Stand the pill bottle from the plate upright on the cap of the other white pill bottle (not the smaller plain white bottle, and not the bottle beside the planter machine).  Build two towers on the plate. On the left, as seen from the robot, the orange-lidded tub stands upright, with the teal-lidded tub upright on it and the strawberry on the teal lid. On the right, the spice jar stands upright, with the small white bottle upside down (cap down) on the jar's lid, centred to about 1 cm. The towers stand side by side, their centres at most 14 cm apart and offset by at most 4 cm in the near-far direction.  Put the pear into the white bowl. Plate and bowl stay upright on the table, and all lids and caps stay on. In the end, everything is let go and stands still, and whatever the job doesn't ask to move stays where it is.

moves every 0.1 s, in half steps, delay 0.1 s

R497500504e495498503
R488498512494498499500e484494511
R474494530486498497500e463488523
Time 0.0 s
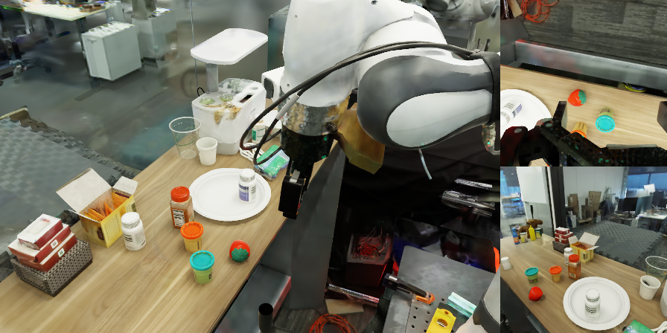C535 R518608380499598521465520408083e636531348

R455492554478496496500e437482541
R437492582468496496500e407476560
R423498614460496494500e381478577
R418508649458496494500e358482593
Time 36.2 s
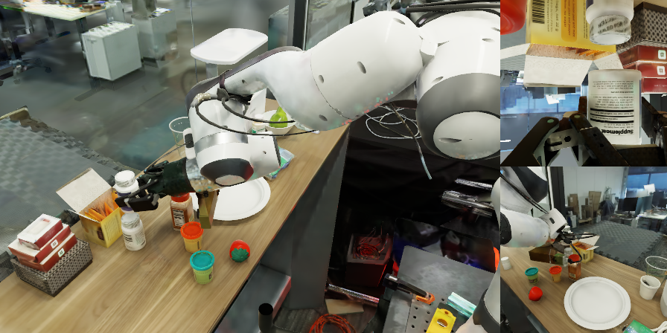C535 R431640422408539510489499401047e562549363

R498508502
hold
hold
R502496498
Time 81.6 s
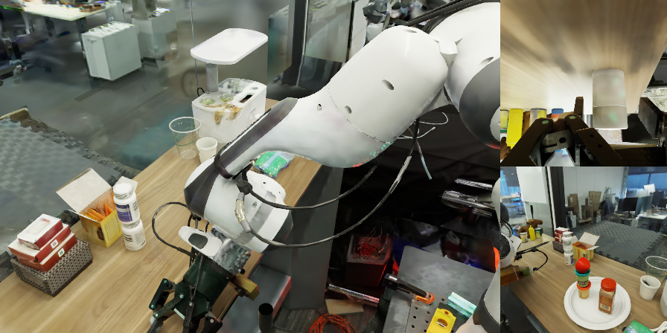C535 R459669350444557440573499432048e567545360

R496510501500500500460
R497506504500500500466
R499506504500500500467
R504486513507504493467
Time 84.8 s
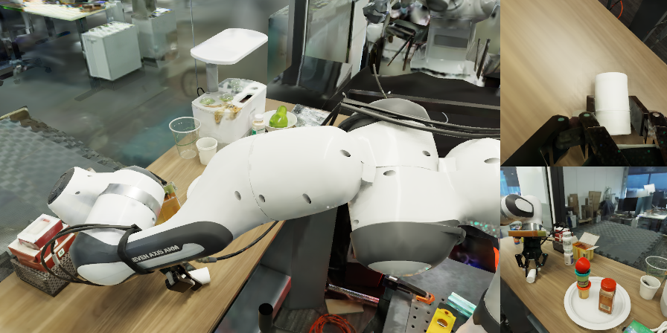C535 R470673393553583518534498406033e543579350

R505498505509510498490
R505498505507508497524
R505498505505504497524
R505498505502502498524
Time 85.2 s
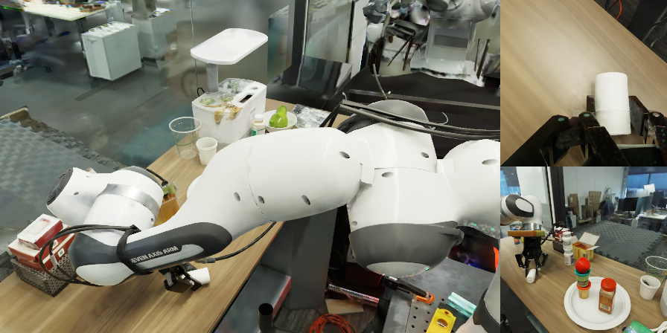C535 R470673393554582518530501405037e542579350

R505492505502500498517
R500476500497500514507
R496466497493498527500
R499464496485498548500
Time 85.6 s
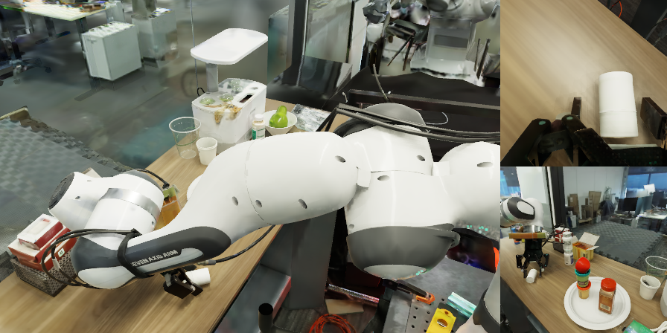C535 R469675395553583518529502404057e543579350

R512462490478500563500
R528464481470500574500
R544468474465498577500
R557476470463496578500
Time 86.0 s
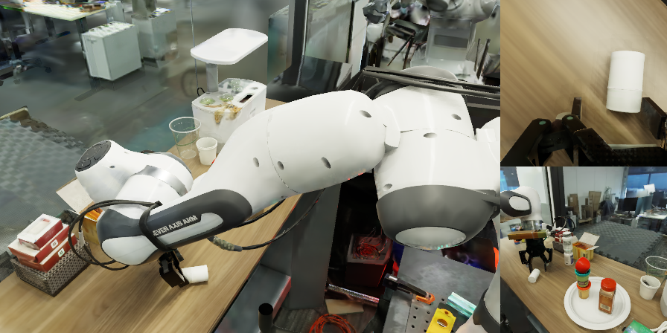C535 R462672397525596514528506404057e550565349

R563484471465496579500
R563488471467494577500
R558488472469494576500
R553486478475494566500
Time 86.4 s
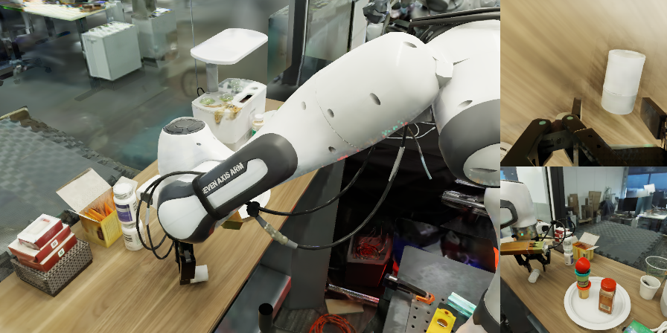C535 R463671396486599498527502404057e563548353

R549482489482496560500
R543480498488496553500
R540480502491496547500
R538482505493496546500
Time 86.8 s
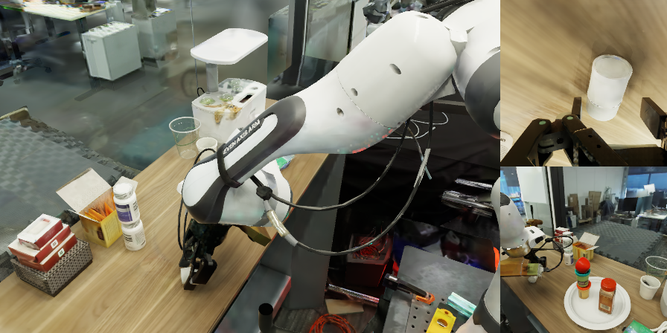C535 R465672393456589485527497404057e570543361

R535486509496496544500
R535490509496496540500
R536494503496496534500
R535494501500496522500
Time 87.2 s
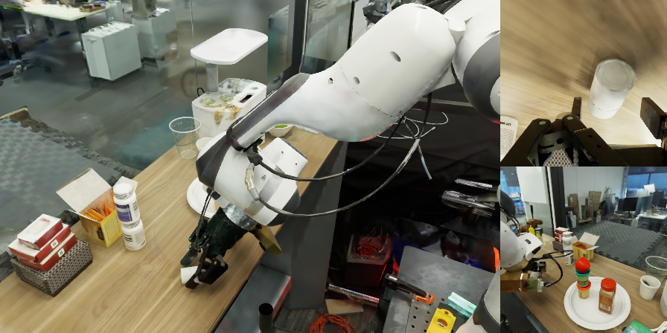C535 R466671394438576481527497404057e571542366

R535494499502496513500
R533492496505496507500
R534492494504496503500
R533492496
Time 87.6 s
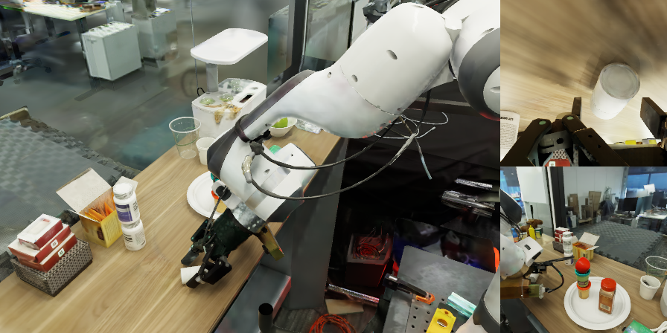C535 R466671394433571479528498404057e572541367

R535494497
R533494498
R527496499
R518496501
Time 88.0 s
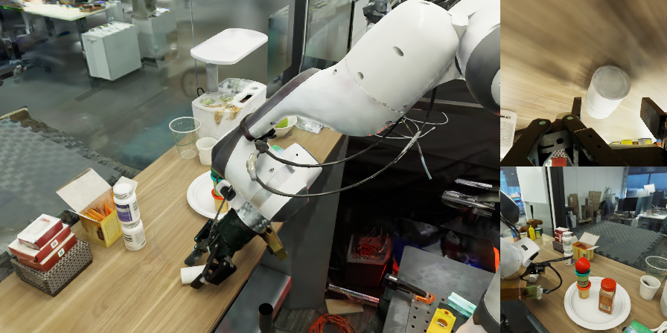C535 R468671393433571479529499404057e573540367

R507500505
R501502506
R497504506
R495504503
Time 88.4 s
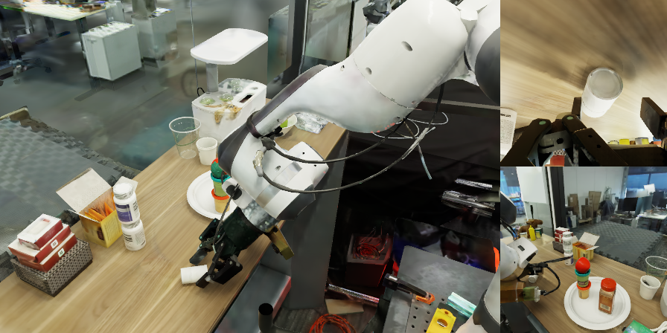C535 R470670393433571479529499404057e575539368

R496504501
R496504501
R496504501
R496504501
R496504501
R496504501
R496504501
R494512509
R491518515
R489524514
R488524510
R489518504
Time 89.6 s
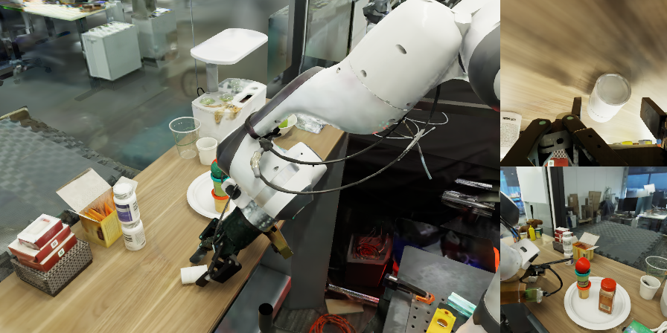C535 R470671395433571480529499404057e574540368

R491512502
R494506501
R494502501
R496500501
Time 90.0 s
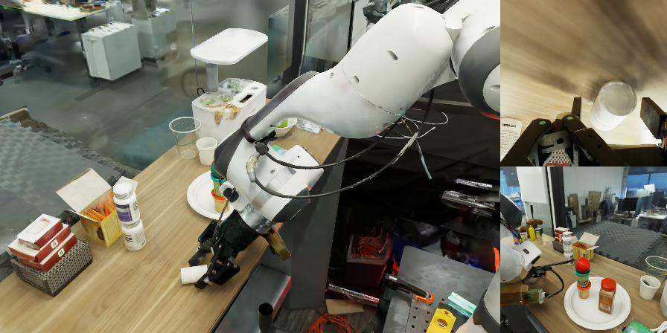C535 R469673396434572480529499404057e572541368

R496500499
R498500502500500502460
R498502502500500502460
R500502502500500502460
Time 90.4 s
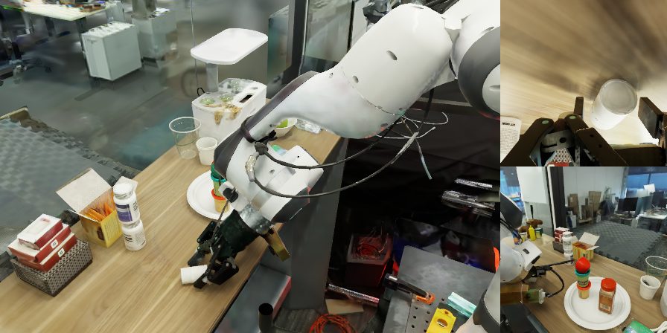C535 R469673395433571479529499404048e572541368

R500500502500500500460
R500500502500500500466
R500500500500500500467
R505474505503500494467
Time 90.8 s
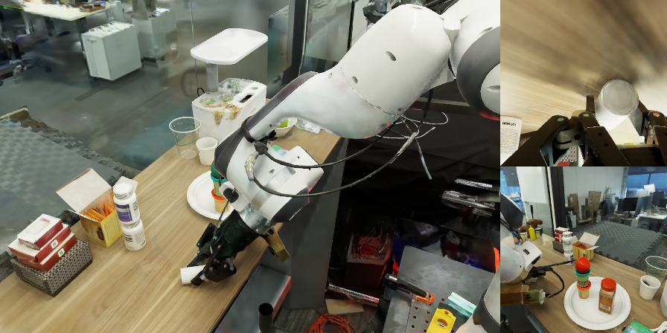C535 R469673396433571479529499404033e572541368

R511450508504498489490
R521426518508498479490
R532406526510498471490
R539400532510500469490
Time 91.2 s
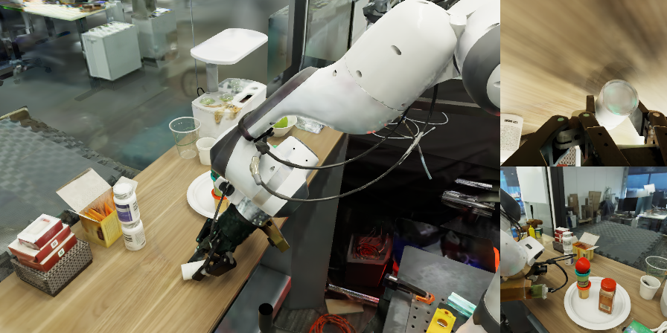C535 R469670398438576479532500405033e574540368

R545404533510500469490
R552414535512502468490
R557424533513502466490
R558422536513500462490
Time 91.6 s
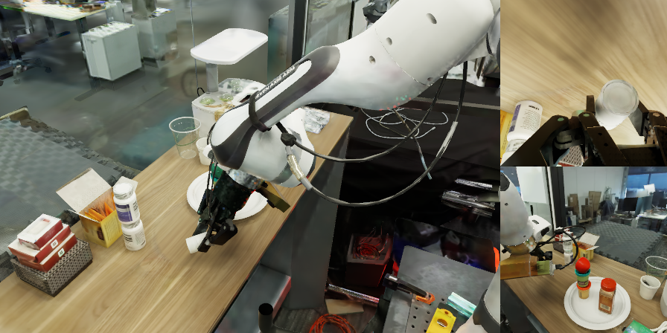C535 R473658406452586483535501406033e583535369

R559418542514498460490
R558406558517498454490
R553394573520496451490
R547390586522496447490
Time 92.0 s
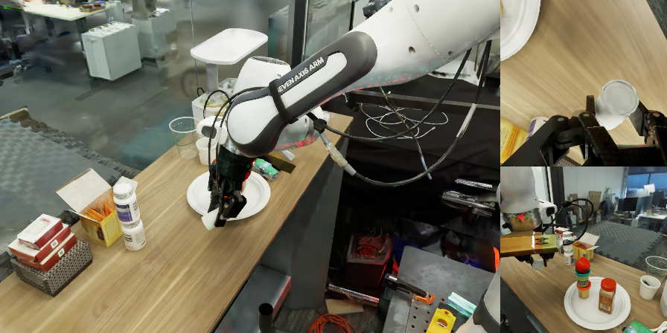C535 R482647415473596490539501408033e590532371

R539392595525496444490
R531400602529496443490
R521408612534496441490
R511422622538496440490
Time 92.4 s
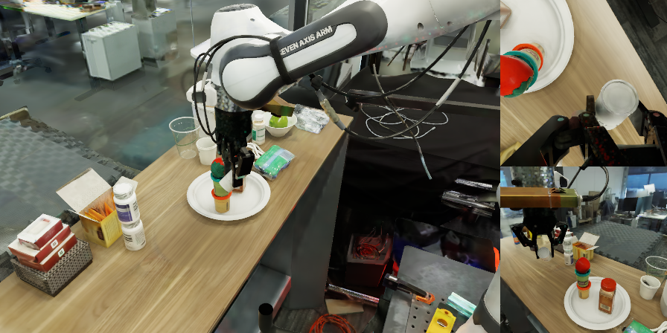C535 R490631428501600498545498410033e589533372

R504430629540496440490
R496444638540494439490
R491452643542492439490
R482478649542490439490
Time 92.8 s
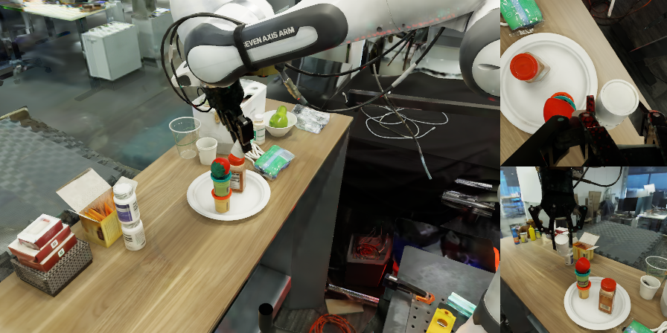C535 R495621445529595514548499412033e576540373

R475500652542490441490
R466548636538490448490
R461588619533492455490
R464600583526494468490
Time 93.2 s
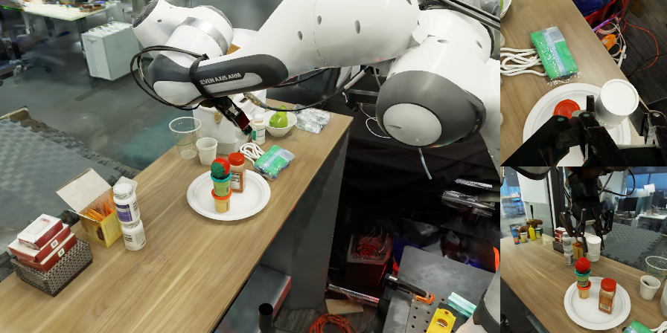C535 R494624465552580530551499414033e558556377

R467596553520494479490
R472550529514496490490
R472510517513496498490
R473482513511496504490
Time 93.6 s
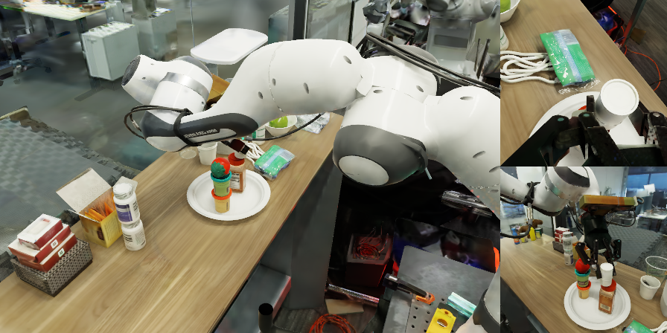C535 R493641472561571535552496415033e548571380

R478472510509498506490
R482474509509498506490
R484480507507498503490
R487486504507498503490
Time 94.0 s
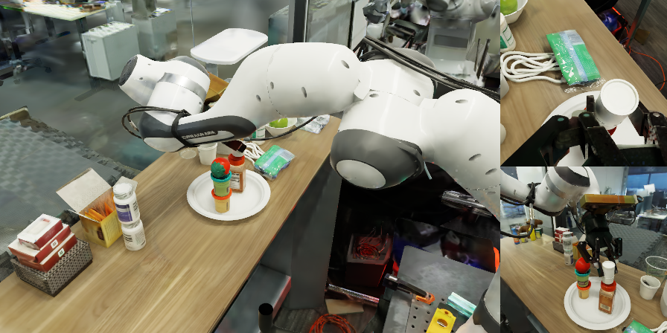C535 R491640473561571537553499415033e547572381

R491492502
R494498499
R496502497
R499502496
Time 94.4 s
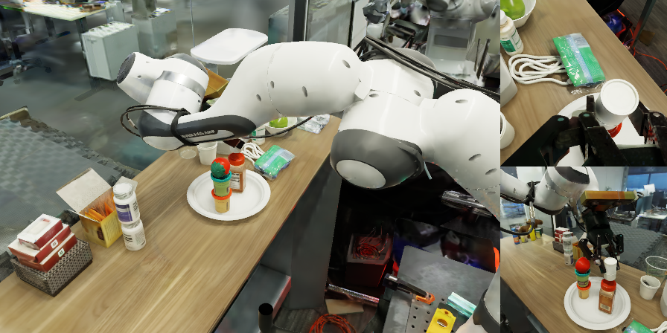C535 R490638474560570539554501416033e547572381

R499502494
R501502494
R503502494
R505502495
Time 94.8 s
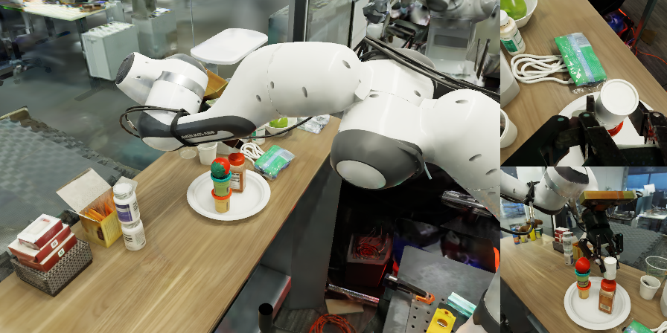C535 R489638474559570540554502416033e547572380

R505502497
R505500497
hold
hold
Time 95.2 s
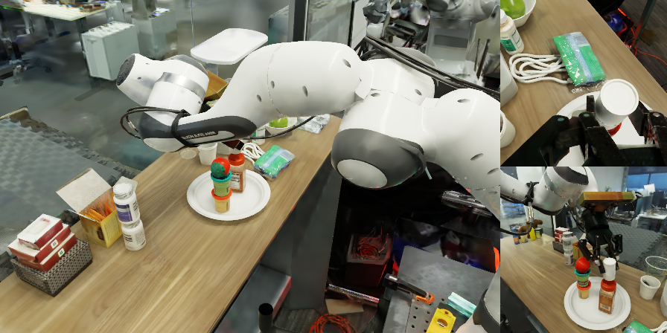C535 R490638473559570539554502416033e547571380

hold
hold
hold
hold
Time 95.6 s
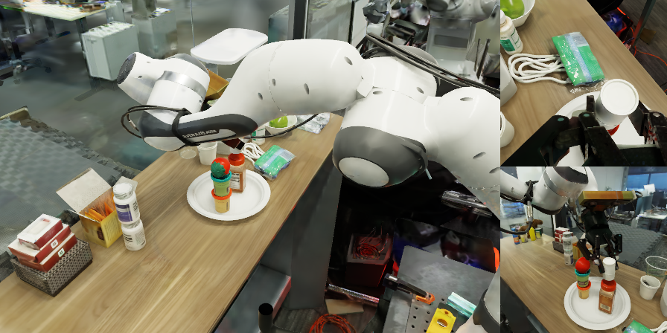C535 R490638473559570539554502416033e547571380

hold
R497508506
R495514507
R495520507
R495526507
R496526509
R496526509
R496524509
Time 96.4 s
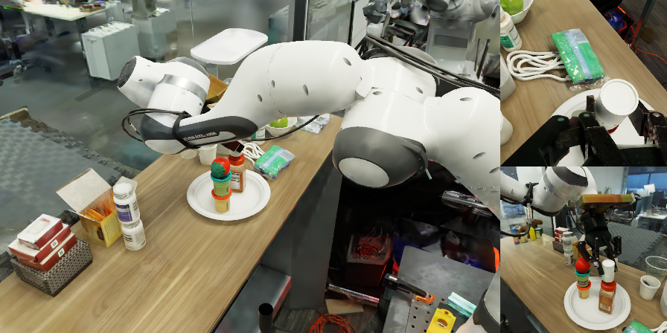C535 R490640473559571539554502416033e547571380

R496522509
R496518509
R496514509
R496512509
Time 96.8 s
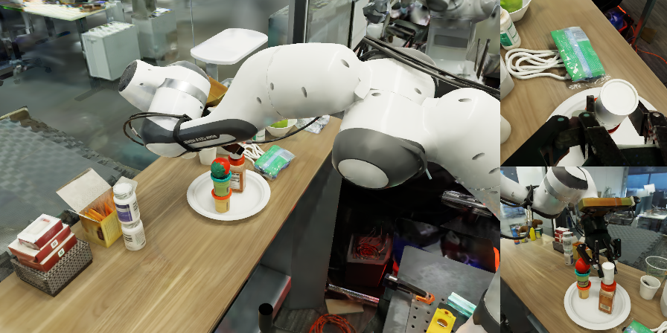C535 R490642473559571539554502416033e547571380

R496510509
R494510509500500500520
R494508509500500500520
R494508509500500500520
